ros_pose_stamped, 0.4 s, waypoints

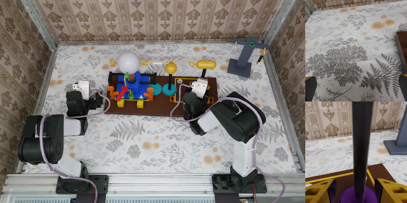R 406 -181 93, 94 -30 -17, -31 -95 0, 43. L 385 327 76, 90 9 -43, 5 -99 -10, 93. Camera -171 2 959, 50 3 -87, 0 -100 -3
right_pose: {position: {x: 0.4056, y: -0.1806, z: 0.0930}, orientation: {x: 0.756, y: -0.118, z: 0.636, w: 0.101}}
right_gripper: {position: 0.0432}
left_pose: {position: {x: 0.3847, y: 0.3266, z: 0.0761}, orientation: {x: -0.845, y: 0.005, z: -0.532, w: 0.054}}
left_gripper: {position: 0.0930}

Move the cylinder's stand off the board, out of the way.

right_pose: {position: {x: 0.4207, y: -0.1891, z: 0.1016}, orientation: {x: 0.745, y: -0.124, z: 0.648, w: 0.102}}
right_gripper: {position: 0.0442}
left_pose: {position: {x: 0.3848, y: 0.3267, z: 0.0764}, orientation: {x: -0.845, y: 0.005, z: -0.532, w: 0.054}}
